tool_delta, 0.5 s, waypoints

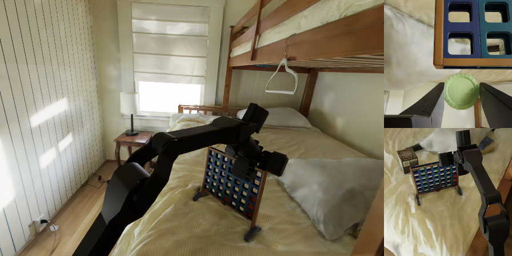R 244 285 554, 58 62 53, -68 1 73, 28. Camera 536, 2 31 95, 100 -6 0

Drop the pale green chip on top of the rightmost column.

R506500504500500500494
